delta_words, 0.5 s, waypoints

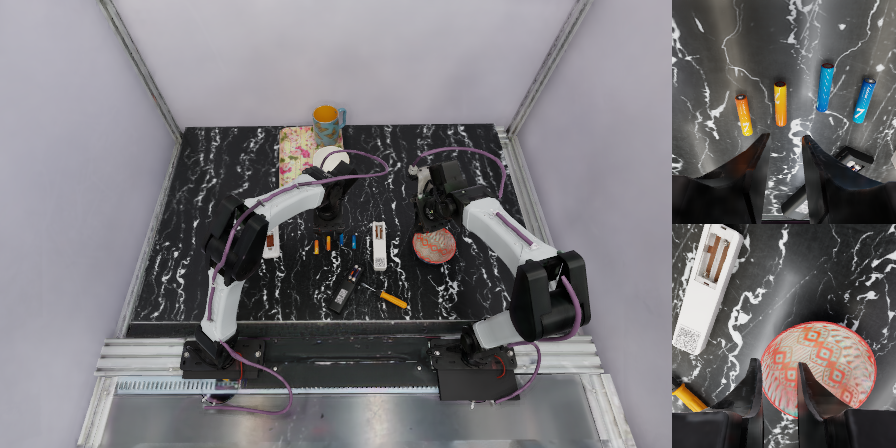R 212 844 482, -24 87 43, 92 5 40, 25. L -32 900 494, 1 98 22, 100 -1 0, 26. Camera 958, -1 86 50, 100 1 0

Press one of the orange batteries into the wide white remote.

R open 1 L left 3 down 33 away 2 tipaway 0 open 1
